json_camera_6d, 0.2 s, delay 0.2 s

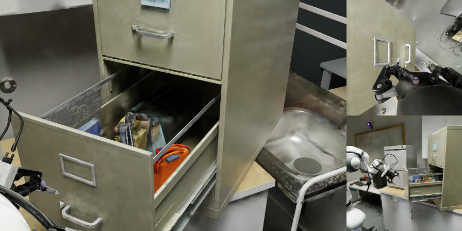R -255 201 810, 59 37 72, -32 92 -21, 80. Camera 838, 0 -87 -49
{"arm": {"position": [-0.255, 0.201, 0.810], "rotation": [0.744, 0.105, -0.660, -0.318, 0.924, -0.212], "gripper": 0.080}}

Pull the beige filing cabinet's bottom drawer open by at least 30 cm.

{"arm": {"position": [-0.251, 0.206, 0.806], "rotation": [0.749, 0.093, -0.656, -0.309, 0.925, -0.222], "gripper": 0.080}}
